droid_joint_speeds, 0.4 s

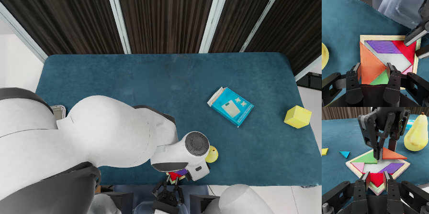R joints 124 25 -20 -160 -57 123 133, 133 -47 25, 87 -25 -42, -27 -96 1, 27. L joints -12 15 -40 -152 30 161 27, 214 -97 33, -1 1 -100, -47 88 1, 46. Camera 103 -9 866, 40 2 -91, 3 -100 -1

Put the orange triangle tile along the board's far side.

[0.00, 0.00, 0.00, 0.00, 0.00, 0.00, 0.00, 0.69, -0.06, 0.05, 0.08, 0.02, 0.10, 0.02, -0.07, 0.92]
